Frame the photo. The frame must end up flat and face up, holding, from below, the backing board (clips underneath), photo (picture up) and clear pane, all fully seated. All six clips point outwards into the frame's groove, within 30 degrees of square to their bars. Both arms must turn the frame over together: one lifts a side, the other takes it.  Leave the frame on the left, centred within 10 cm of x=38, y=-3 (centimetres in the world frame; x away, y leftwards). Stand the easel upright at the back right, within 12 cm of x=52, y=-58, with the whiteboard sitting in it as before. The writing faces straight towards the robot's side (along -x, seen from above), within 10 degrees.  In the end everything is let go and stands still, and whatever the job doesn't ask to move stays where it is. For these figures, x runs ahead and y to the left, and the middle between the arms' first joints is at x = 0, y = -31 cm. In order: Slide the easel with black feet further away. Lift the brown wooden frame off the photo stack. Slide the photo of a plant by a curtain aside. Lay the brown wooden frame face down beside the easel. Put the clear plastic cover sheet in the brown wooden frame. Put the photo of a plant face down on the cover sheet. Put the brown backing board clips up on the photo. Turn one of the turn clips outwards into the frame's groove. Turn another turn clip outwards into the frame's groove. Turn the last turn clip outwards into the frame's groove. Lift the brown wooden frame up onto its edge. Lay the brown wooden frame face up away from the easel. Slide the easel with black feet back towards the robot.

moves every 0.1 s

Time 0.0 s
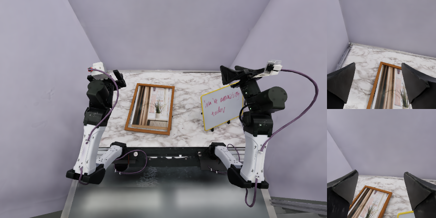C560 R569600361472470591589528536087 L437628373490500599598484510088

R504510500497502496491 L509512501495502499494
R509520499494504492491 L518525502491503497494
R512529499492506489494 L526536504486504496500
R511524498493505490500 L520533504488502497500
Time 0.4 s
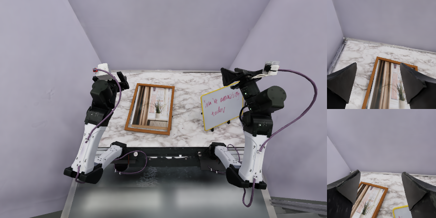C560 R572605362474477594591525532079 L442634373495507600598483506083

R510527498492505489491 L520534505487502497494
R512529497491505487491 L521534504487502497494
R515533496490506485493 L528535504487504497500
R516537496489506484490 L531539506486505498494
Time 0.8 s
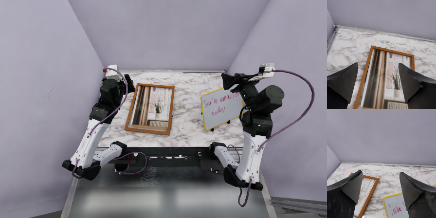C560 R576614362477489597595518524070 L450643375501519598598481503076

R516540495488505484491 L531541505485504499494
R515541496488504484494 L530540505485504499495
R517542495487503484491 L531539504485504499493
R516542495487502485491 L530538504486503499494
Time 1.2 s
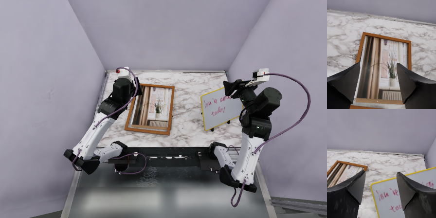C560 R581625360483503598598508517057 L461655376507534594598481499068

R516541495487502485493 L531537504486503499500
R516545496486500485490 L531537504486503500494
R516545495486500485491 L530537504486503501494
R518545494486500486493 L530535503486503501495
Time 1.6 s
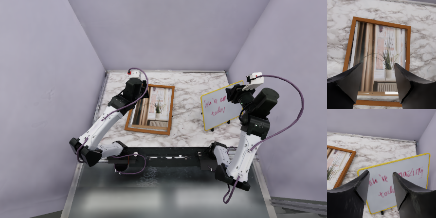C560 R587638360487519597599498513045 L470667378511548587599483497061

R517545494486498487500 L531532502487503501500
R517545494486497487500 L532529502488503500500
R517546495486496488500 L533524503489504500500
R511535497489495491500 L525513503493503498500
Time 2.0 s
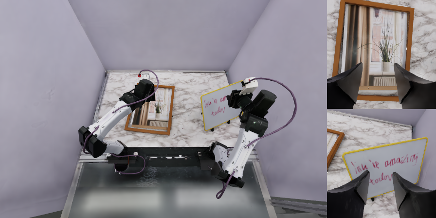C560 R593652358491534593599490514045 L479680379511561578599487496060

R511536497489494491500 L526512503493503499500
R512536497490493490500 L527514502492503500500
R515542496489492489500 L533519503490503501500
R511534497491492491500 L527517502492503501500
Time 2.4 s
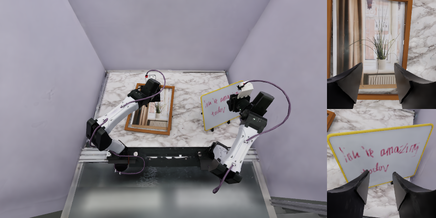C560 R598663358491546588597484518045 L487687380512568572599488494060

R512533498491492493500 L525520500491503501500
R513534498492492494500 L526519500491503502500
R516540498491492494500 L532521502490503502500
R511532498493493496500 L527516501492502502500
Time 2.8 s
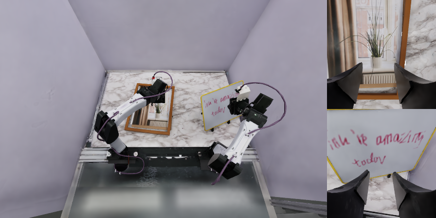C560 R604675357490556582596483524045 L494696381511576564599492492060

R510530498494492497500 L524519500491502503500
R511530498495493498500 L523518499491502503500
R515538498493493500500 L529521502491502504500
R510532499494494501500 L524519499492502504500
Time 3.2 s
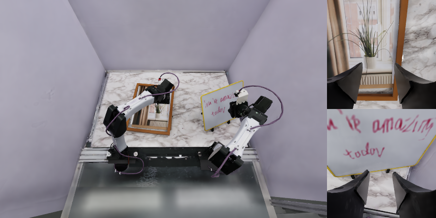C560 R609686356488564576595484529045 L501703382509582557599495491060

R511530500496493501500 L526521500492502504500
R511530500497492501500 L527518502493502503500
R515536500497492501500 L534518507494502503500
R512529502498493501500 L528516504495502503500
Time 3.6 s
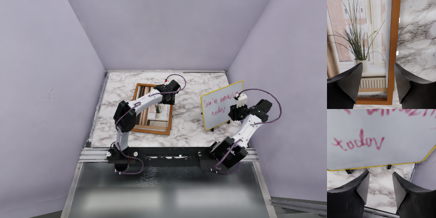C560 R613698355483569570594490533045 L510711384507585552599499489060

R512528503500492500500 L516510499496502502500
R514527504503492500500 L505501496
R517532504503492501500 L502493497
R513528504502493502500 L502493499
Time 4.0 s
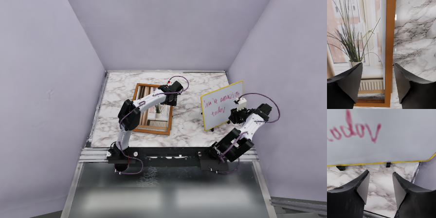C560 R618709354478572566593493537045 L512714384506587549599500488060

R510522504503494502500 L502493499
R508517504504495502500 L503493499
R506516502503496503500 L502495499
R504516501502497504500 L502497499
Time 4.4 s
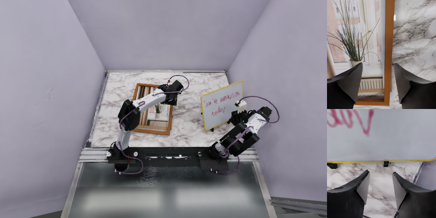C560 R621716354475572565592496540045 L512712384506587549599500488060

R502512501503497504500
R501509502503498504500
R501508502503498504500
R499507502503498504500
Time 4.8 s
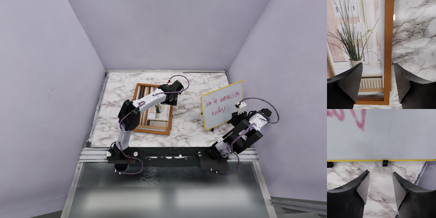C560 R623719354473572564591498540045 L512712384506587549599500488060

R499507501503498504500
R499506501503499504500
R498505501503499504500
R497502502503499504500
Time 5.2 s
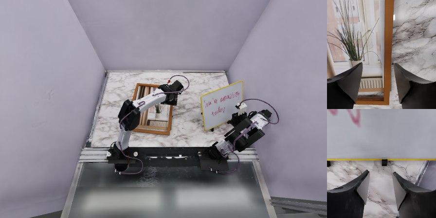C560 R624722353472572563591500541045 L512712384506587549599500488060

R496500502503499503500
R496498502503499503500
R495498502503499503500
R495498502503499503500
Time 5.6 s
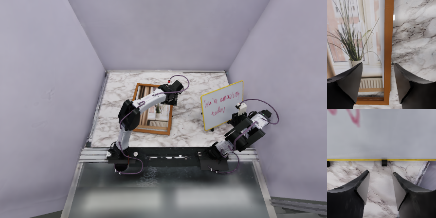C560 R624722354472572564591500541045 L512712384506587549599500488060

R496498502503499503500
R496499501502499502500
R497500500
R497501499
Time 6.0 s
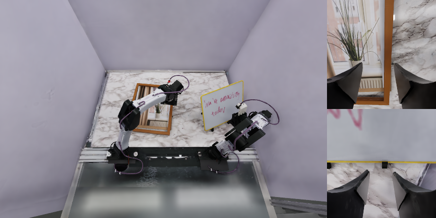C560 R623721354470570565591500542045 L512712384506587549599500488060

R498501499
R499501499
R499500499
hold
R505509502 L509511502501499499494
R511517505501501498500 L518522503502499498494
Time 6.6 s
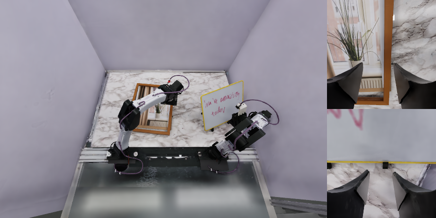C560 R623723354469570565591501542045 L513712384507587549599499488057

R513520506 L522527504503499497500
R512520506501501497494 L517536502501499500494
R511515506502501496494 L507538501500499502494
R508513506501501497495 L499537500499498503500
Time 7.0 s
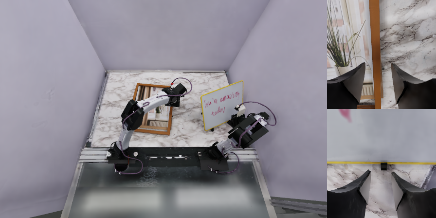C560 R624729355469570565591502541040 L519718384510586550599496487050

R506512504 L496535499499498504500
R506510504 L496531499499499504500
R505506504 L497525499499499504500
R505505504 L495524499499499504494
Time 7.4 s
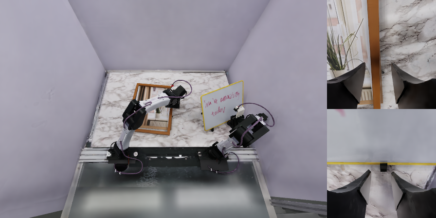C560 R624732355469570565591502541039 L520723384510586550599496487049

R504505504 L494523499499499504494
R503507504 L493524498500499504495
R501508503499501500493 L492526497499499504493
R501508503499501500493 L491527497499499505494
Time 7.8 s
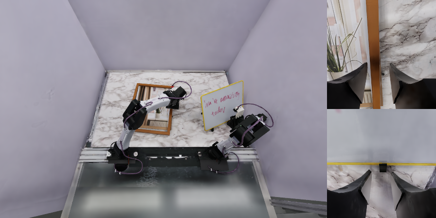C560 R624734355469570565591502541035 L520726383510586549599496487040

R502505503499501500495 L492523498499499504500
R502503503 L493520499499499504500
R503502503 L493518498499499504500
R503501503 L492517498499499504500
